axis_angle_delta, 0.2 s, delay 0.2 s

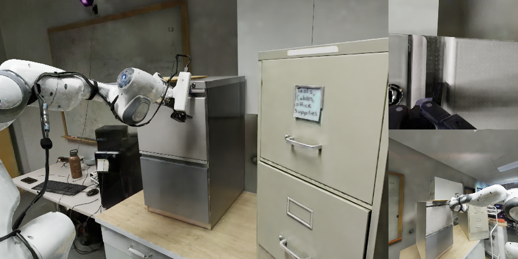R 697 31 577, 91 -10 -40, -41 -3 -91, 87. Camera -174 -560 735, 81 54 -23, 55 -83 -5

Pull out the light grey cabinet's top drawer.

position: -0.1 0.1 -2.9; rotation: -0.53 0.54 -0.66 0.7; gripper: 8.8
